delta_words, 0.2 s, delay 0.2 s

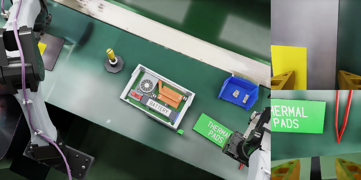R 293 961 49, 0 100 0, 87 0 -49, 40. L -340 1046 447, -30 95 -7, 33 17 93, 50. Camera 1064, 0 97 24, 100 0 0

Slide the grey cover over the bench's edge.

R right 0 L left 11 up 6 near 37 tipnear 2 close 1
